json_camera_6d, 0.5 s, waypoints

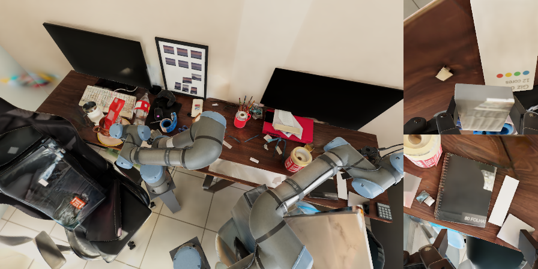R 713 195 931, 14 33 93, 98 -17 -9, 80. L -321 23 1261, 33 14 93, -72 -59 35, 57. Camera 1194, 0 -50 -86
{"right": {"position": [0.713, 0.195, 0.931], "rotation": [-0.125, -0.931, 0.344, 0.982, -0.166, -0.093], "gripper": 0.080}, "left": {"position": [-0.321, 0.023, 1.261], "rotation": [-0.604, 0.791, 0.096, -0.724, -0.595, 0.351], "gripper": 0.057}}

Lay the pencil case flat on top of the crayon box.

{"right": {"position": [0.713, 0.195, 0.931], "rotation": [-0.126, -0.930, 0.344, 0.982, -0.167, -0.092], "gripper": 0.080}, "left": {"position": [-0.361, 0.022, 1.287], "rotation": [-0.411, 0.900, 0.143, -0.863, -0.435, 0.256], "gripper": 0.017}}
